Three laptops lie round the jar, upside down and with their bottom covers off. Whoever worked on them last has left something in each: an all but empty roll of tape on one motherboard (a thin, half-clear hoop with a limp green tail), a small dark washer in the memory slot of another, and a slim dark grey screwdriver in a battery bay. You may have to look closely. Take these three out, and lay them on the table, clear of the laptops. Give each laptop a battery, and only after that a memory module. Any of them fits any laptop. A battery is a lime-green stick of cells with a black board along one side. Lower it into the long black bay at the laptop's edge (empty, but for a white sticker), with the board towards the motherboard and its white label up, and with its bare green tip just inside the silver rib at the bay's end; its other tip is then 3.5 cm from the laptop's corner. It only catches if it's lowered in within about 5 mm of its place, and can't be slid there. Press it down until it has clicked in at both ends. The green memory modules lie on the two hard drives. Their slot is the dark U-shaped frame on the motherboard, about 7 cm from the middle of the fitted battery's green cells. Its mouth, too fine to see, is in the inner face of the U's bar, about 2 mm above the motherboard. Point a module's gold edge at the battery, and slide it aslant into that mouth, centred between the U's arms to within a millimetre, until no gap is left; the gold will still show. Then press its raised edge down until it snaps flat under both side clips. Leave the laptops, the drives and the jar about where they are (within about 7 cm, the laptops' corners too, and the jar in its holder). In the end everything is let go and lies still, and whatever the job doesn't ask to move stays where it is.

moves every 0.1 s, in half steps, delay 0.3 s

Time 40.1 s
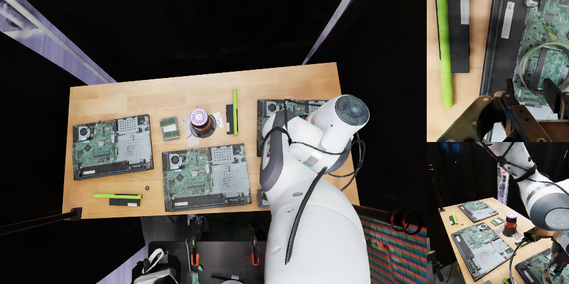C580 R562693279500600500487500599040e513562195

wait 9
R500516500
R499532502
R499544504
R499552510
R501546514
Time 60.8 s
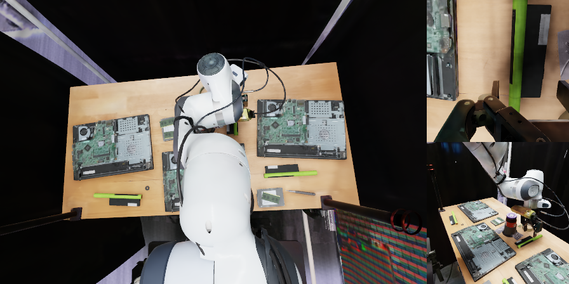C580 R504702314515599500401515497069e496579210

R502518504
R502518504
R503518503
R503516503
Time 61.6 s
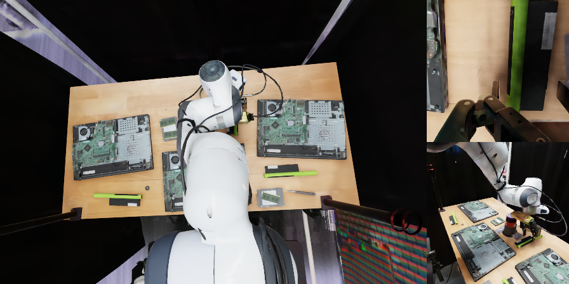C580 R503711314515599500401515496069e496584212

R503504503
hold
hold
hold
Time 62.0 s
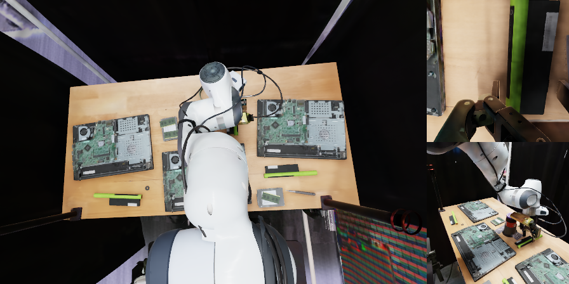C580 R503713314515599500401515496069e496585213

hold
hold
hold
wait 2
R500500500501500498461
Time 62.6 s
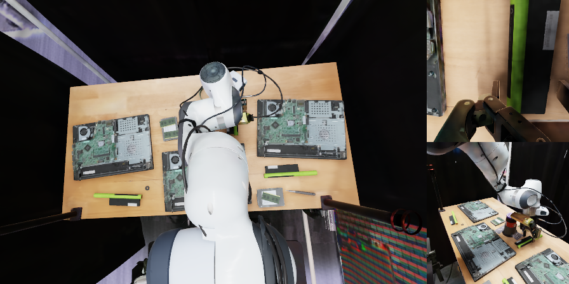C580 R504713314515599500401515497069e496586213

R500500500501500498461
R500500500501500498464
R498500499500498500473
R498500499500498500482
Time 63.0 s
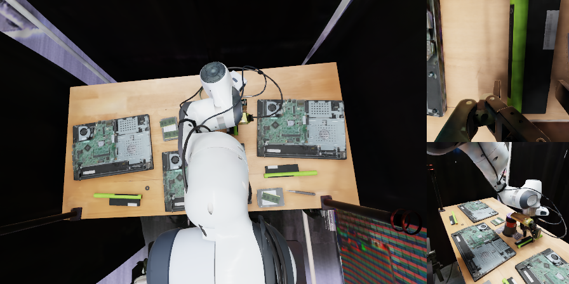C580 R504713314515599500401515498062e496586213

R498500499500498500485
R498500499500498500485
R498500499500498500485
hold
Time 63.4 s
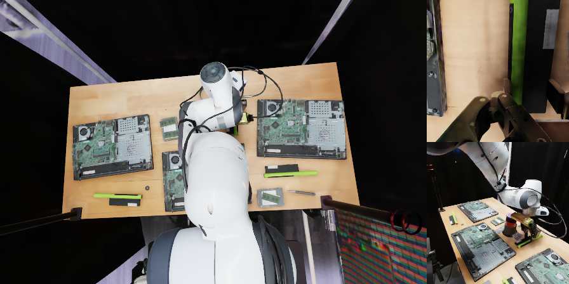C580 R504713315515599500401515498046e496585213

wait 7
R500454497
R500408497
R508378491502506501490
R517360480500512500490
R534382460500524503490
R544412445502536504490
R553448435505548507490
R557470430507556511490
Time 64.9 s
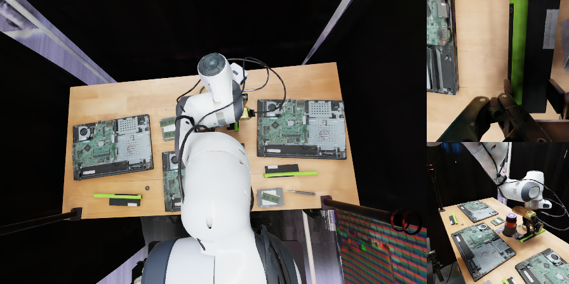C580 R504703317515599503401515498046e496581211

R560482433508560512490
R560482436510560513490
R559480437510560513490
R557478439511562515490
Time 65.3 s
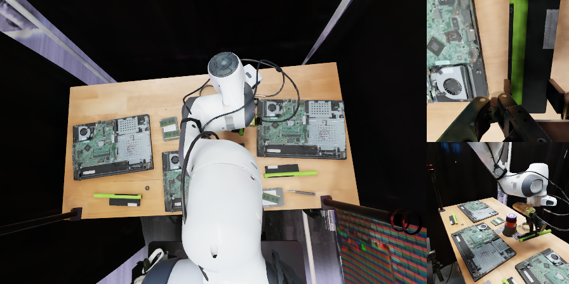C580 R513694311515599503403515518046e498572205

R555476439511562515490
R553476440511562515490
R553476440511562515490
R552476442511562515490
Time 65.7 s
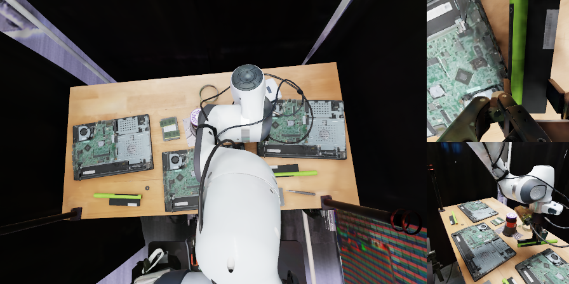C580 R524695303513599504411510544046e501568201

R554476443511560515490
R554476443511560515490
R554476443510562516490
R554476446510562516490
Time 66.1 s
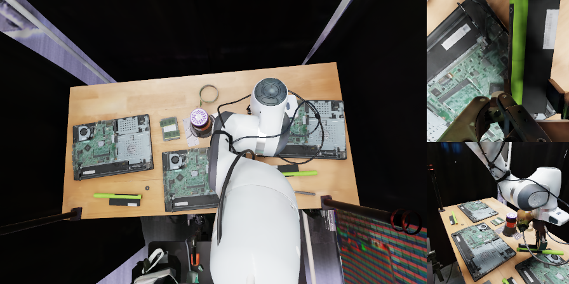C580 R534695296510599506426503567046e504564198

R554476446510562516490
R554476449510562516490
R551476449510560516490
R553476450509560518490
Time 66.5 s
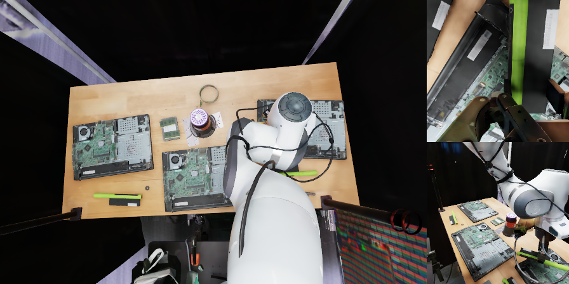C580 R544696289508599508447497585046e507561195

R553476450509560518490
R553476453509562518490
R545488459507554516490
R534500466507548514490
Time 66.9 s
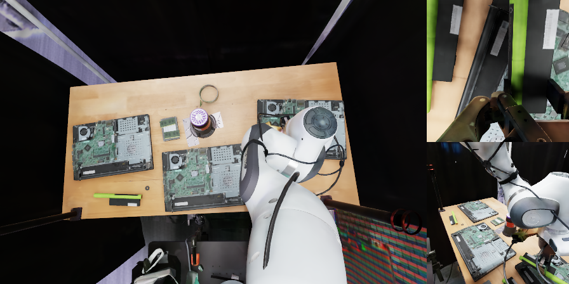C580 R553696281505599510472492596046e510559193

R514500480507534511490
R502510491505522510490
R493516502504514508490
R492516506505510507490
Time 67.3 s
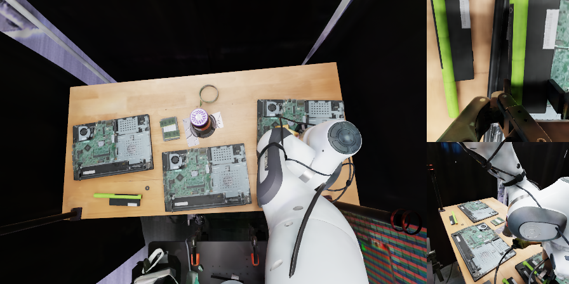C580 R562697275503599511495489599046e513558191

R494518510503508505490
R495518509503508505490
R497516510505508507490
R497510510505508507490
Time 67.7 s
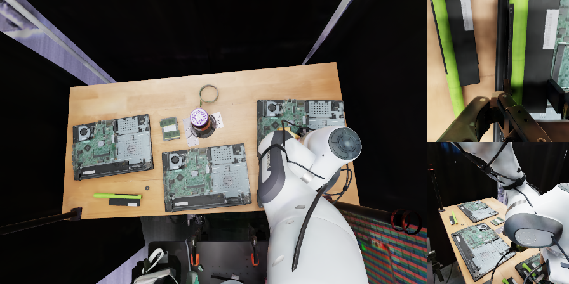C580 R562700273503599511500489599046e513559192

R498508512505506507490
R498508512505506507490
R497504513505504507490
R497502513503504505490
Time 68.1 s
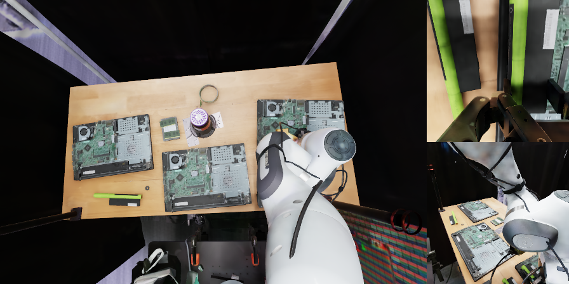C580 R562703273503599511501489599046e513561194

R498500514503504505490
R498496514505504507490
R500494516505504507490
R500494516505504507490
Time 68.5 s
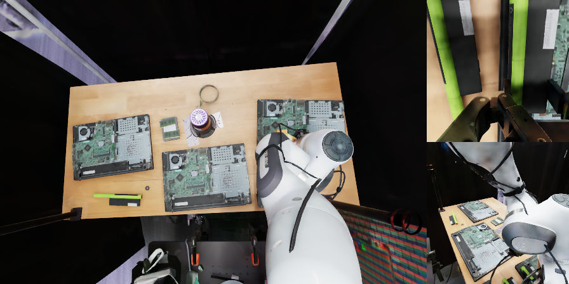C580 R562705273503599511501489599046e514562195

R500492516505504507490
R500492516505504507490
R500492513503502505490
R501494508
R499498504
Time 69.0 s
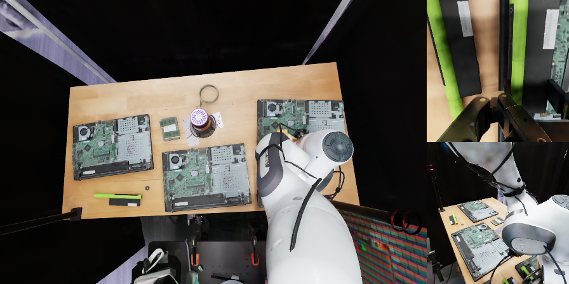C580 R561705273502599512503488599046e514562195

R496500499
R494502498
R497502497
hold
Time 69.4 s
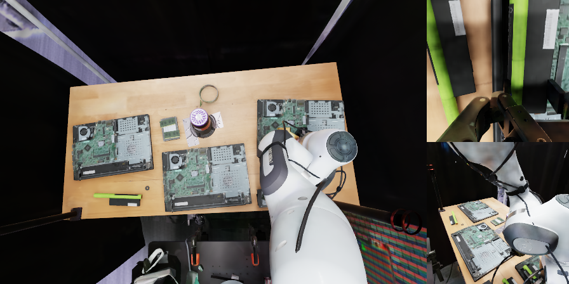C580 R562704275501599514504486599046e515562195

hold
hold
hold
R502502501
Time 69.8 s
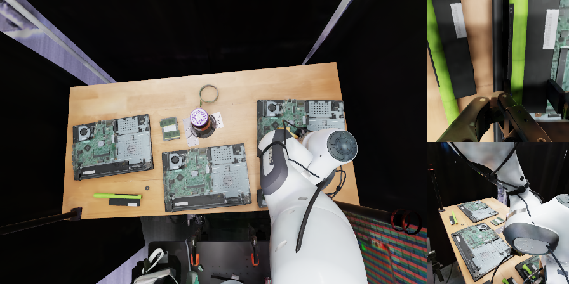C580 R561704275500599513504487599046e515562195

R502504501
R502508501
R502512501
R502516501
R500518503
R500520503
R502520504
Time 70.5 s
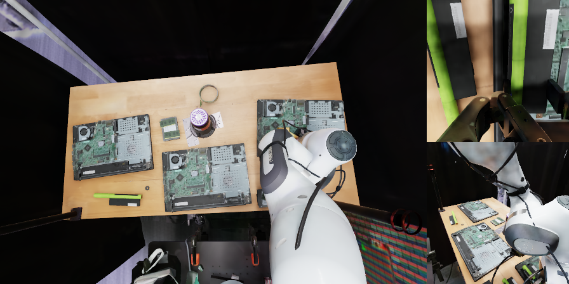C580 R561706274500599513504487599046e515563195

R502520504
R501522498
R501522496
R498526493
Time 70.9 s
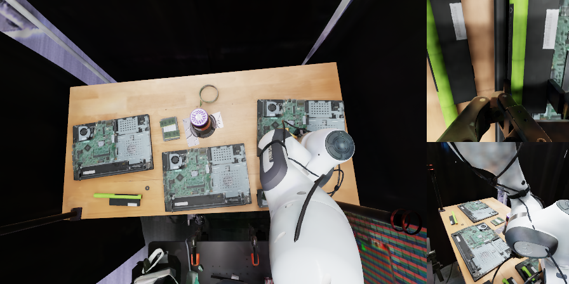C580 R561708274499599512504488599046e515564196

R498530490
R498534487
R496536483
R496536480
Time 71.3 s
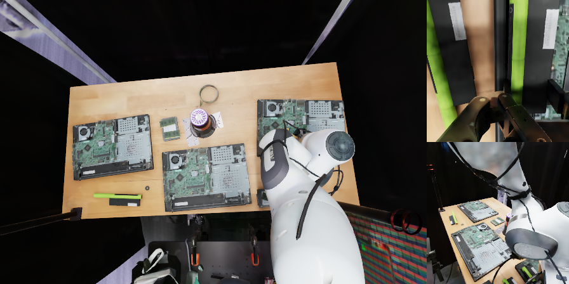C580 R561709274499599512504488599046e516564197

R496536480
R496536480
R498518490
R501500498
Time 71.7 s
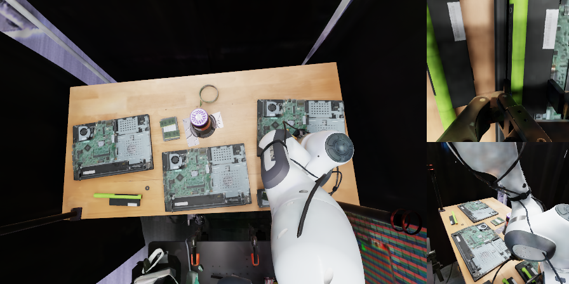C580 R561710274499599513504487599046e516565197

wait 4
R501500498498500496514
R501500498498500496510
R501500498498500496510
hold
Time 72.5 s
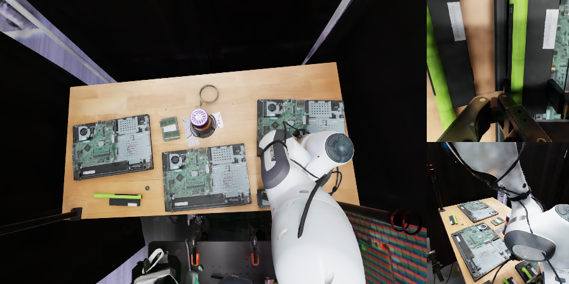C580 R561710274499599513504487599046e517565197

R500502494
R500504494
R500504494
R500504494
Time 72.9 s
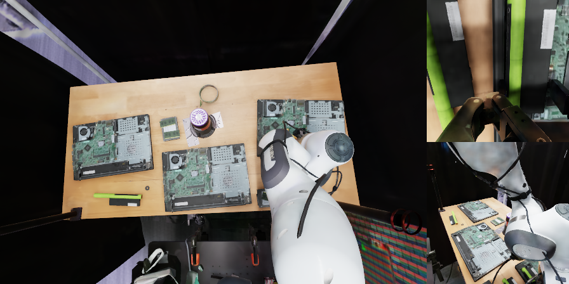C580 R561709275499599514503486599055e516565197

R500502494
R501502496
hold
hold
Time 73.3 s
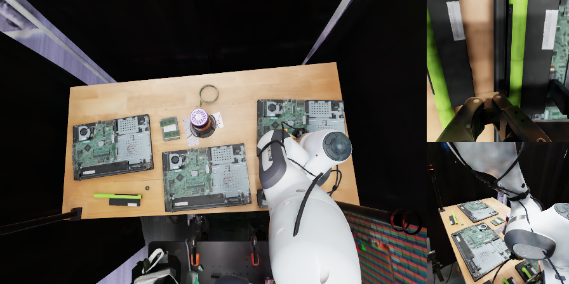C580 R561710275500599513503487599055e516565197

hold
hold
hold
hold
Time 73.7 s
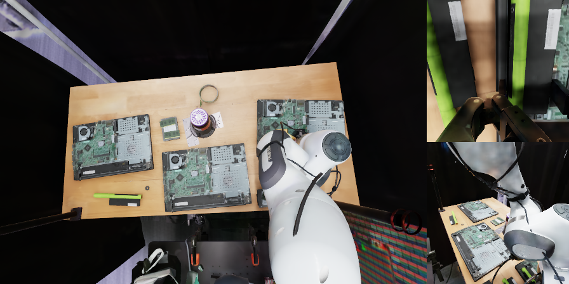C580 R561710274500599512504488599055e516565197

R498458496
R498418490497498500500
R493406462487494500514
R482406432477492502514
R478430434478494505511
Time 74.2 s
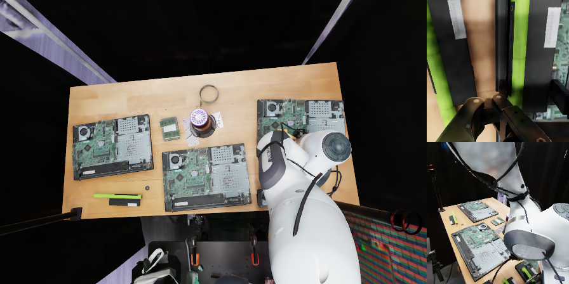C580 R562709274502599513503487599055e515564197

R475454424475492505500
R478472424475492505500
R481482423475492505500
R483484433478494505500
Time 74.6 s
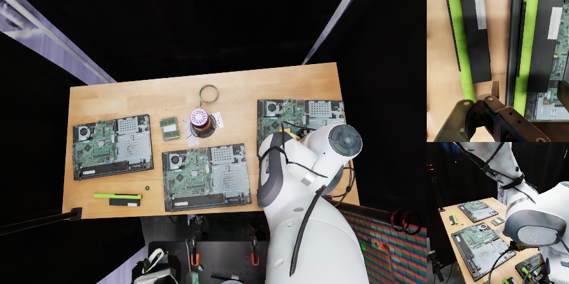C580 R562698268503600504500496600069e512558191

R485484453483496504500
R487492466487496502500
R486498473492496504500
R488502477492498504500
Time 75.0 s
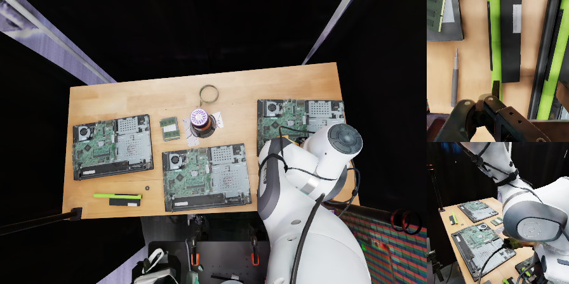C580 R561697259502600492496508600069e511556188

R488506480492498504500
R491506482493498502500
R493508484493498502500
R495512485493498502500
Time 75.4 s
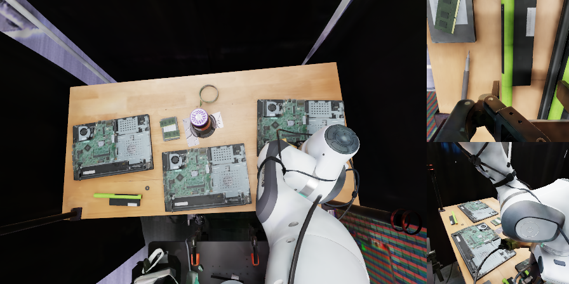C580 R560697256502599489495511599069e511555187

R496508489495498503500
R496506492
R497502497
hold
